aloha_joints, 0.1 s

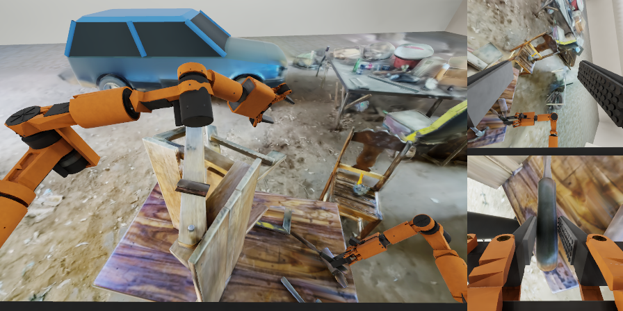R joints 119 -55 -96 -50 68 98 -57, 373 -402 226, -7 61 -79, 62 -59 -51, 27. L joints -7 91 -8 -84 -58 52 -113, 590 -141 763, 54 -66 -52, 0 -62 79, 72. Torso joints 240. Base. Camera 53 1 1061, 75 0 -66, 0 -100 0
[-0.125, 1.590, -0.137, -1.466, -1.005, 0.910, -1.977, 1.00, 2.083, -0.962, -1.680, -0.868, 1.193, 1.718, -1.003, 0.37, 0.240, 0.000, 0.000, 0.000]

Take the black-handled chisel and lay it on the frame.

[-0.125, 1.590, -0.137, -1.466, -1.005, 0.910, -1.977, 1.00, 2.158, -0.962, -1.656, -0.781, 1.227, 1.813, -0.931, 0.00, 0.240, 0.000, 0.000, 0.000]
